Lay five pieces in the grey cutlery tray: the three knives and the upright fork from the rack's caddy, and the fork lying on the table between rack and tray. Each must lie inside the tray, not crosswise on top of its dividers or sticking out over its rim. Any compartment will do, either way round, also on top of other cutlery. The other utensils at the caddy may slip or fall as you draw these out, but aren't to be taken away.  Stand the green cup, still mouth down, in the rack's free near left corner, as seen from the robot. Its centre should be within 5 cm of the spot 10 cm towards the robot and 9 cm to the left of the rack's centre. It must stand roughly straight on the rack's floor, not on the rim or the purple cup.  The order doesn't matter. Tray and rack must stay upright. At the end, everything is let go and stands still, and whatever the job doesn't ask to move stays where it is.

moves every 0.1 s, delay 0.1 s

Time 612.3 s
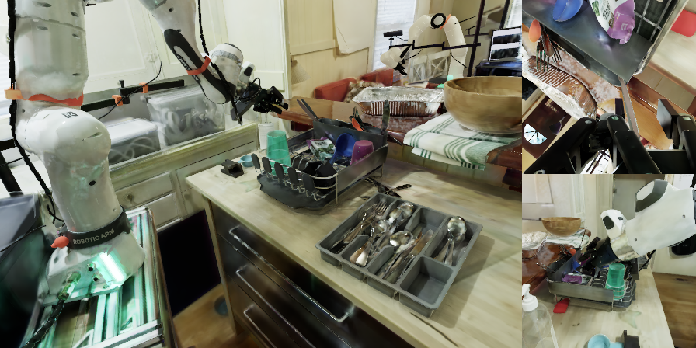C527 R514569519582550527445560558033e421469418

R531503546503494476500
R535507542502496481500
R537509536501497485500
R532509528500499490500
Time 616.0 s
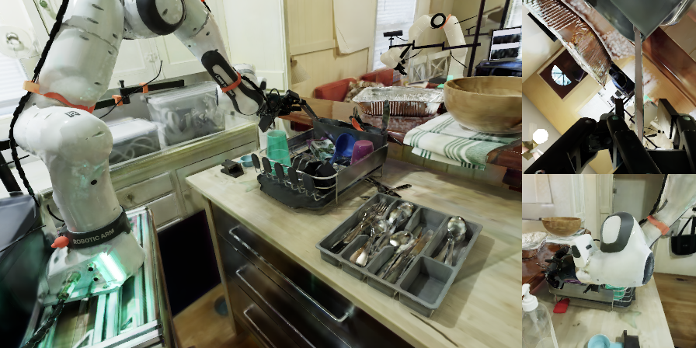C527 R533572538590526534458571556033e431485434

hold
hold
hold
hold
R500501500500500500466
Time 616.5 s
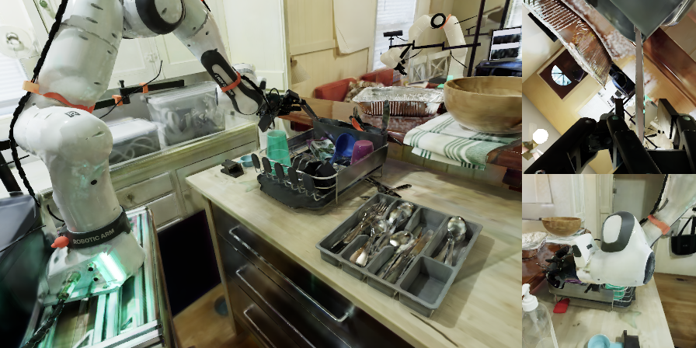C527 R533572537590526534458571556033e431485434

R500501500500500500466
R500501500500500500469
R501500500500500500479
R501500500500500500488
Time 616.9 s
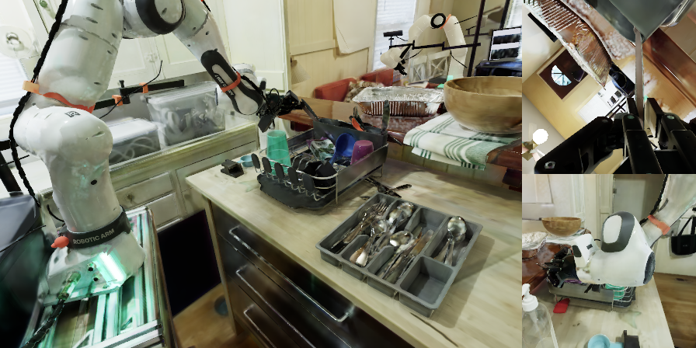C527 R532572537590526534458571556007e431485434

hold
R500502501
hold
hold
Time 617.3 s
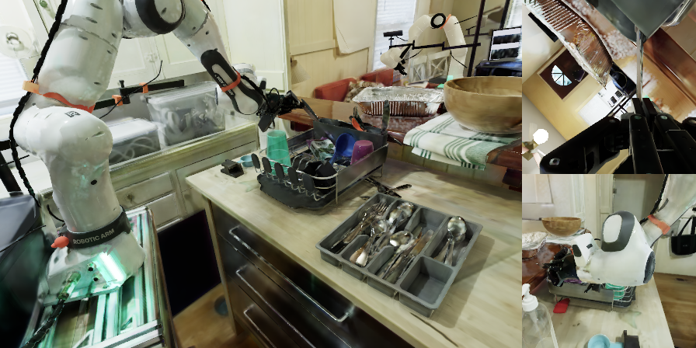C527 R533572537590526534458571556002e430484433

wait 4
R498493503
R495485505
R490465511
R485445516
R481428520
R479421521
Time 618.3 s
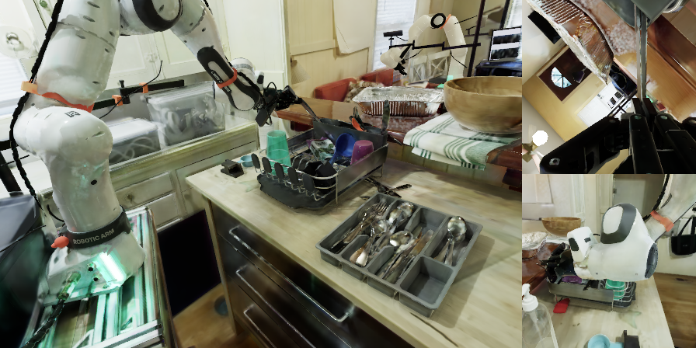C527 R529563541590527533458571556002e428481431

R479420520
R479423519
R486446512
R493468507
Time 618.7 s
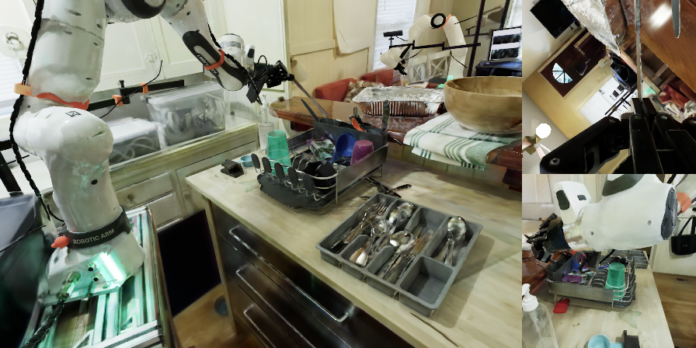C527 R523541547590527534458571557002e424476427

R499487502
R502497500
R502498500
R502498500
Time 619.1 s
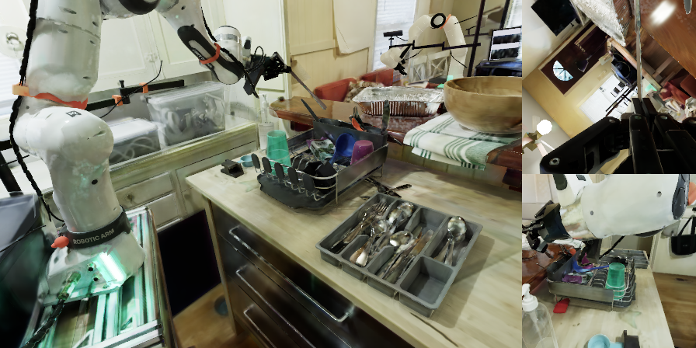C527 R522538547590527534458571556002e423474426

R502498500
R502498500
R502498501
R501498501
R500498502
R500498502
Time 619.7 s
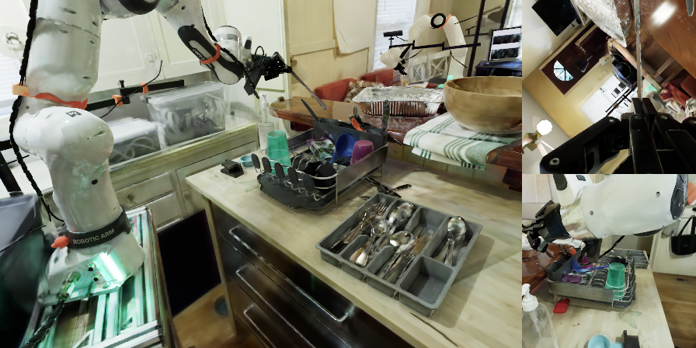C527 R523538547590527534458571556002e423474426

R500498502
R500499502
hold
hold
hold
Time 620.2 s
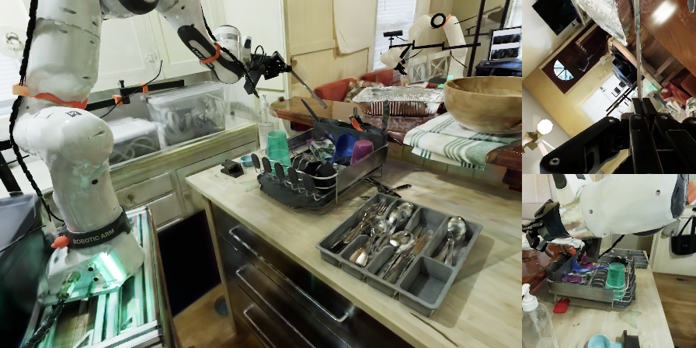C527 R523538547590526534458571556002e423474426

hold
R505503488500501502498
R510504476499502504498
R514506463498503507498
R516507453497504509498
R514506446497504509498
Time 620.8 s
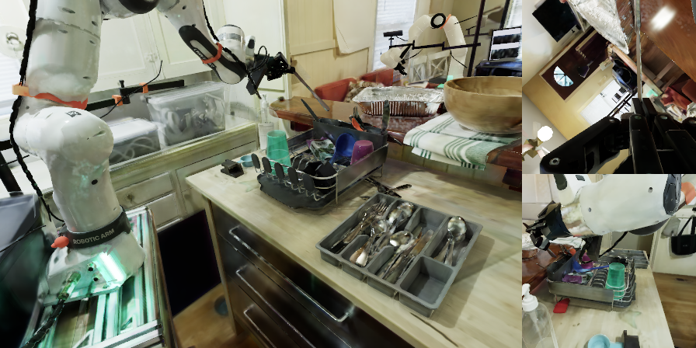C527 R527540541590531530457570557002e424474424

R512504443497504509498
R509504443497504509498
R507505443497504510498
R507506443497503510498
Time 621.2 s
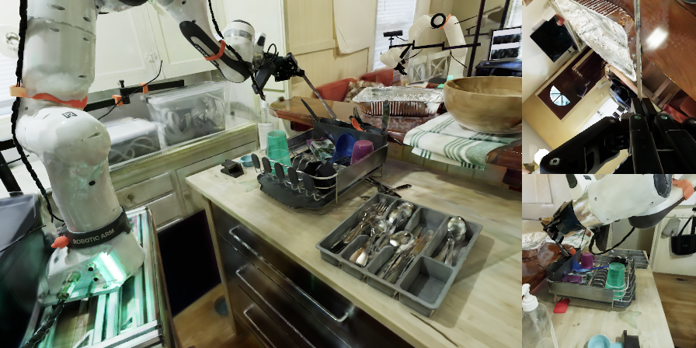C527 R534541528588539525454568557002e424471419

R506506443497503510498
R507506443497504509498
R507506443497504509498
R506506444497504509498
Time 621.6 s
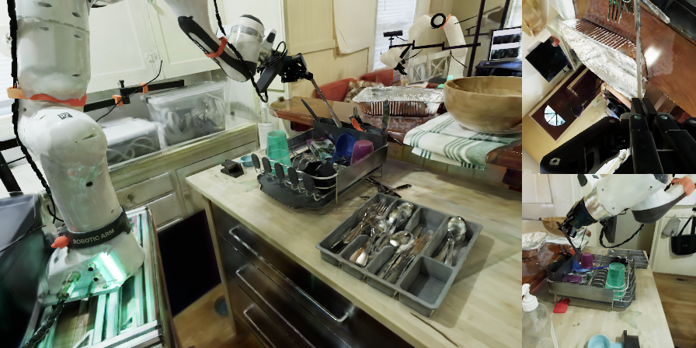C527 R540543514586548520450565558002e425468413

R505507444497504510498
R506507444497504510498
R505507445497504509498
R505507446497503509498
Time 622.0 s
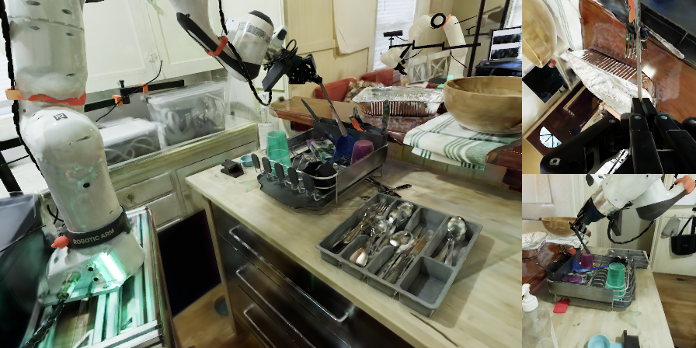C527 R545545500582556515447561559002e425466409

R505507446497503509498
R505507446497504510498
R505507446497504510498
R504508447497504509498
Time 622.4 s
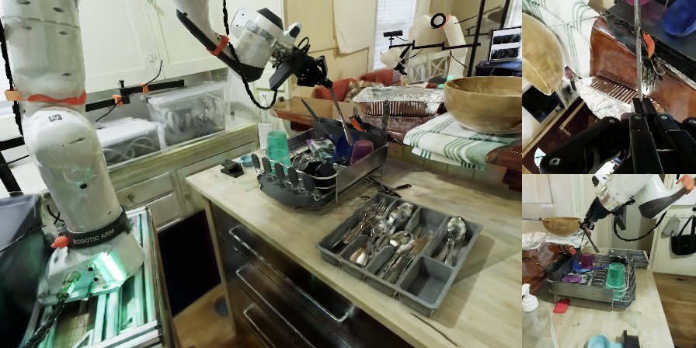C527 R551547486577563510444558559002e425465404

R504508448497503509498
R504508448497503509498
R504508448497504509498
R504508448497504509498
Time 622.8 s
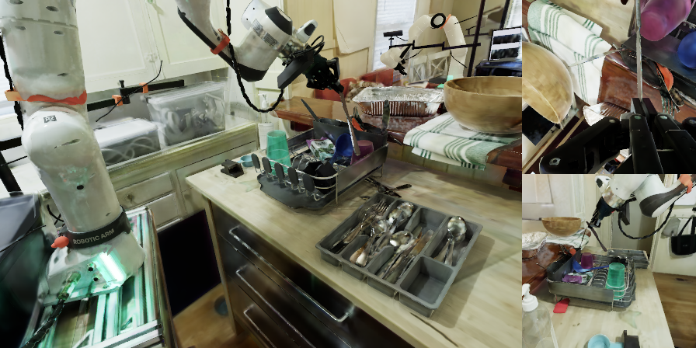C527 R556549472571570505442555560002e426464401

R504508449497504509498
R504508448497504510498
R503508449497504510498
R503509448496504510498
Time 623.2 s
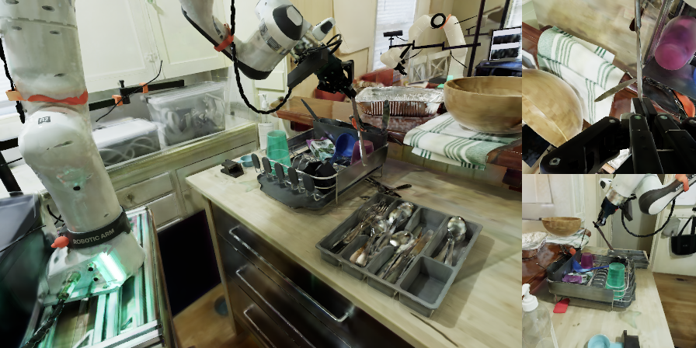C527 R562551458565576502440551562002e427464399

R503510448495505510498
R503511450495505511498
R503513451495505511498
R505513452495505511498
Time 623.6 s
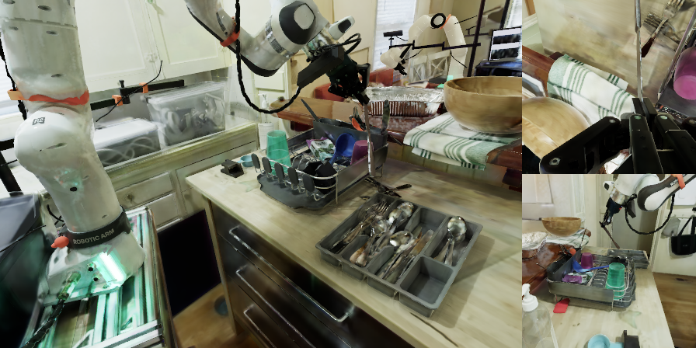C527 R565553443559581497438547563002e428464396

R507514454495505511498
R509518455496505511498
R511520456496506511498
R511522457496506512498
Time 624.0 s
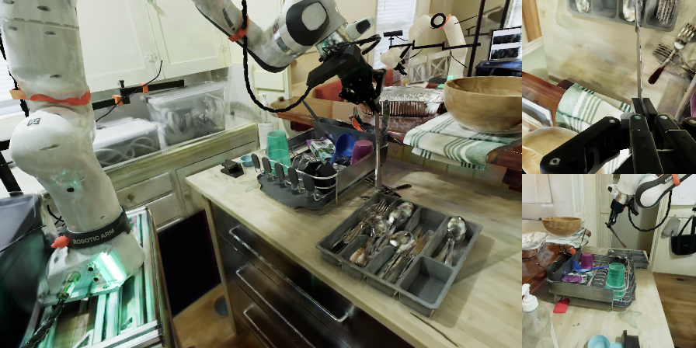C527 R569556429551585492437544564002e431465395

R510525458496506512498
R510526460496505512498
R510527460496505512498
R509530461496505512498
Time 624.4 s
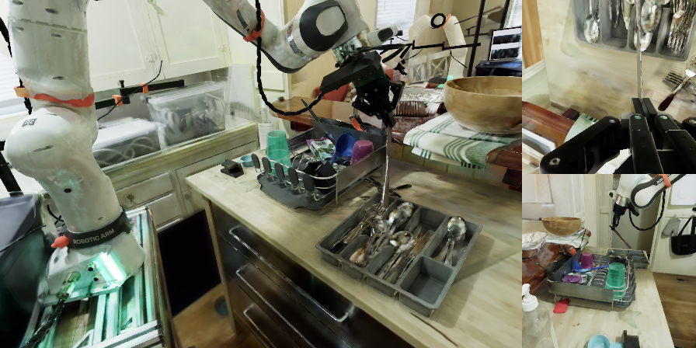C527 R572563417542590487436540566002e437468394

R508532461496506512498
R507534463497506511498
R506535463497506511498
R506536463497505511498
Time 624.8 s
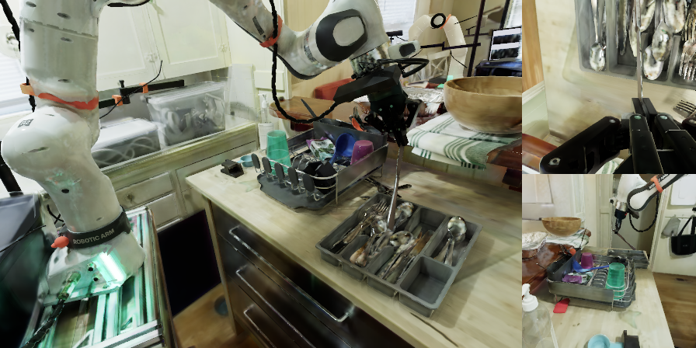C527 R575572406534592482436536568002e444473393

R506536464497505511498
R504540470497505510498
R502544475498505509498
R500540483498504507498
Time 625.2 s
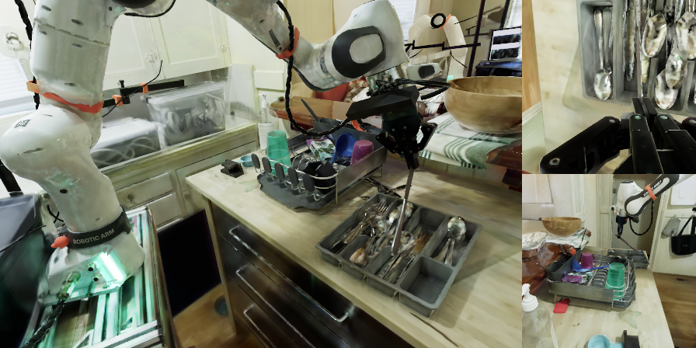C527 R577581397527594479436534569002e450477393

R501542490499503506498
R503543495499502504498
R504539497500502503498
R511541499
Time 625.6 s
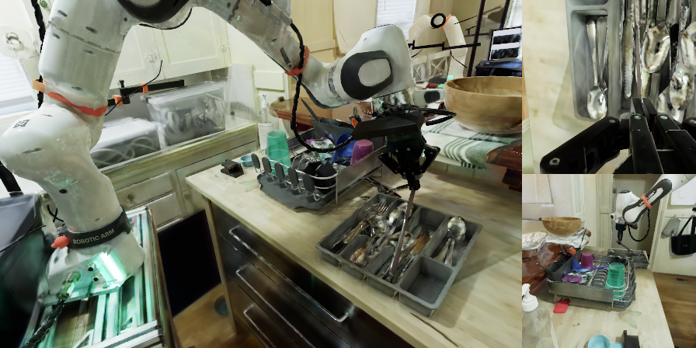C527 R579594395523595478435532569002e456484393

R515545499
R518547499
R518547498500503501498
R516544497501503501498
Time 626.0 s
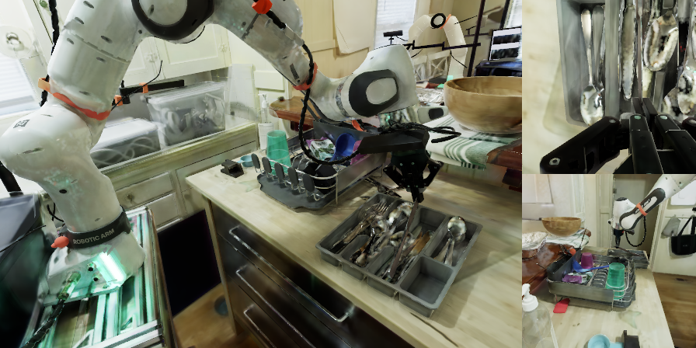C527 R583604396522595477434532568002e462491394

R513538496501503501498
R511532495501504501498
R507523495501504500498
R505519495502504500498
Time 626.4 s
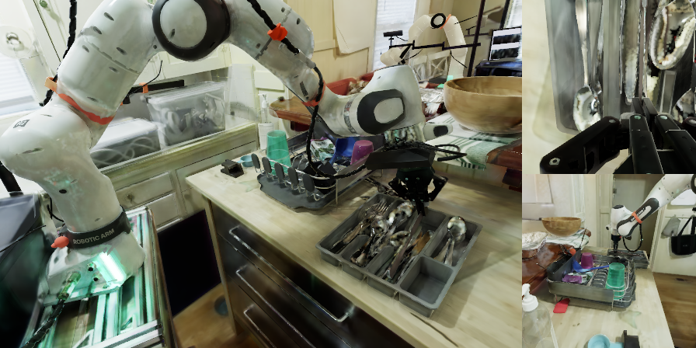C527 R587612395522595477434532568002e466499395

R503517496502504500498
R503516496502504501498
R501514496502504501498
R501514497502504501498
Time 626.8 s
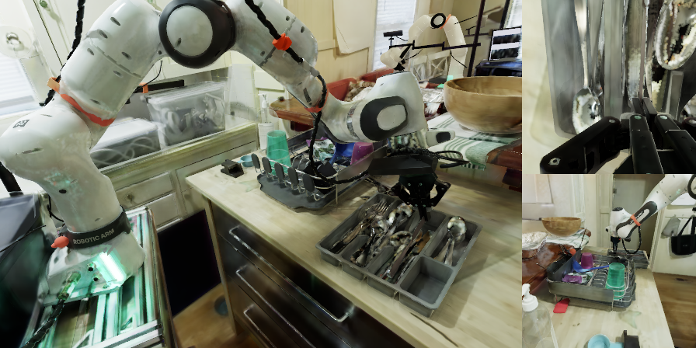C527 R588615395522595477434532568002e468502395

R501515497502503501498
R501516497502503501498
R501516497502503501498
R500514497502503501498
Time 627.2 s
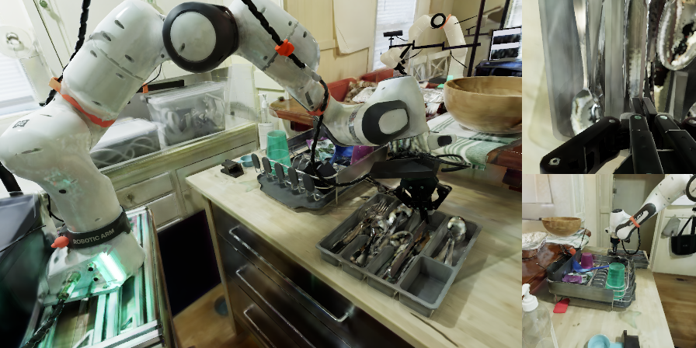C527 R589617395522595477434532568002e469503395

R499511497502503501498
R498509498502503501498
R498508498502503501498
R498507498502503501498
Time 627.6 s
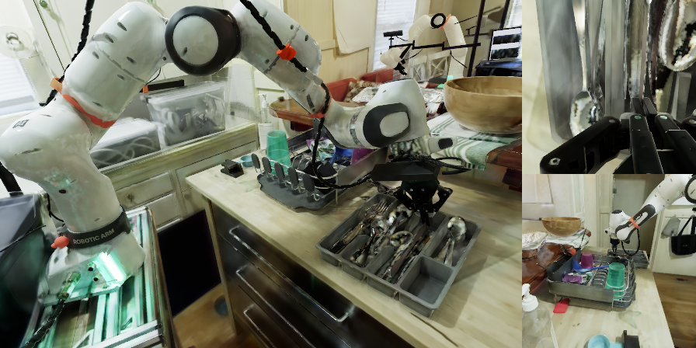C527 R590618394522595477434532568002e469505395

R497507498502503501498
R497507498502503501498
R497506499501503501498
R497504500
R498502501
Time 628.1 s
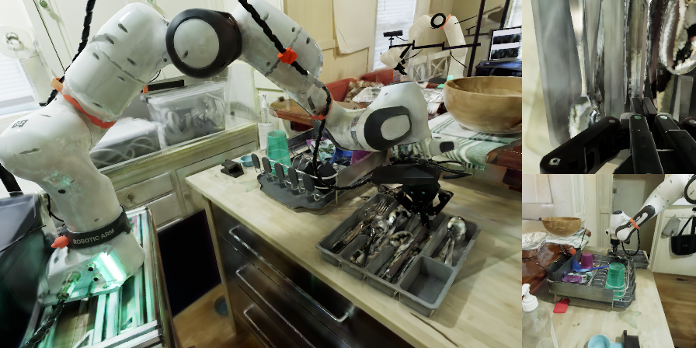C527 R589620393521595477435531569002e470505394

R498500502
R498499501
R499498500
R500497498
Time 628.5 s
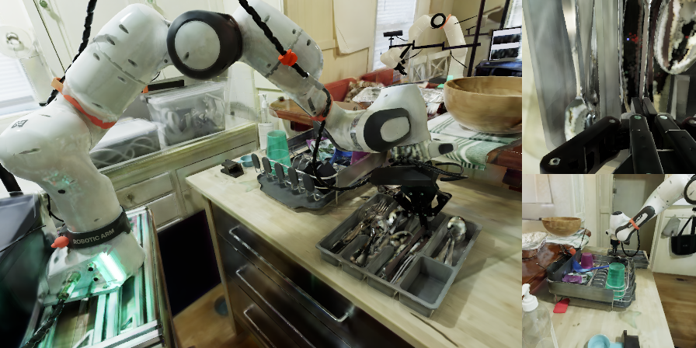C527 R589621395521595478436530571002e470506394

R500496498
R500496498
R500497498
R499497498
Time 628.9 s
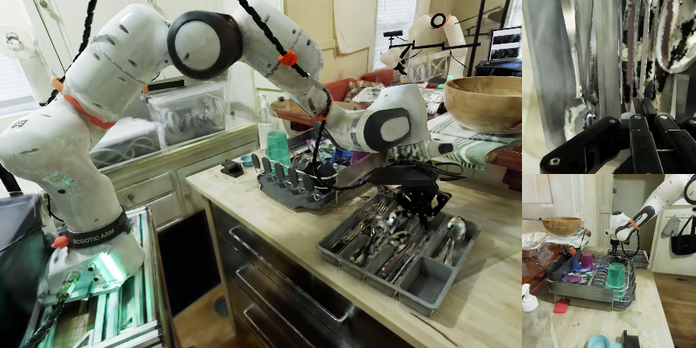C527 R589621394521595478436530571002e470506394

R499498498
R499498498
R499498498
R499498498
R499498498
R499498499
